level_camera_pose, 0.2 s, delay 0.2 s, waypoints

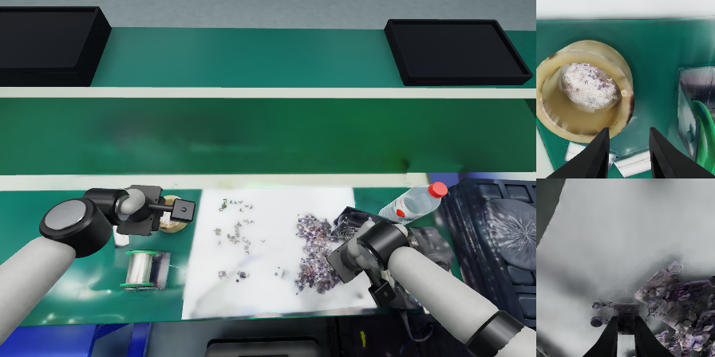R 200 652 74, 0 100 0, -82 0 -57, 11. L -247 565 155, 0 100 0, -5 0 -100, 26. Camera 666, 2 90 43, 100 -2 0
R550663269500600500418500443011 L438641289500600500495500400026

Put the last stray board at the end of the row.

R550657270500600500418500443006 L438641289500600501495501400025
